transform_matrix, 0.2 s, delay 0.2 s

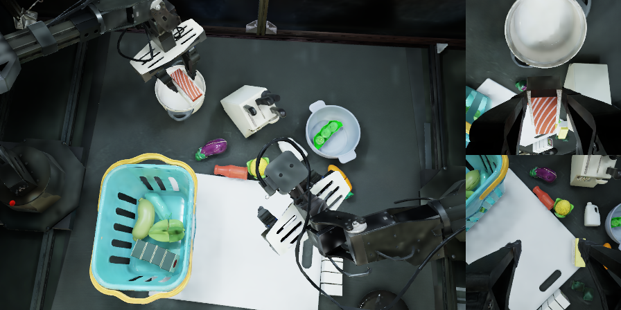R -34 -46 239, 42 41 -81, 70 -71 1, 63. L 217 157 143, -16 -15 -98, 70 -71 -1, 36. Camera -187 23 980, 29 2 -96, 7 -100 0
right matrix: 0.572 0.705 0.419 -0.034 0.575 -0.709 0.408 -0.046 0.585 0.008 -0.811 0.239; gripper: 0.063
left matrix: 0.693 0.702 -0.163 0.217 0.686 -0.712 -0.149 0.157 -0.220 -0.009 -0.975 0.143; gripper: 0.036

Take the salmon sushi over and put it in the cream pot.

right matrix: 0.573 0.706 0.417 -0.036 0.575 -0.708 0.410 -0.046 0.585 0.005 -0.811 0.239
left matrix: 0.687 0.711 -0.152 0.240 0.695 -0.703 -0.151 0.176 -0.215 -0.002 -0.977 0.117; gripper: 0.026
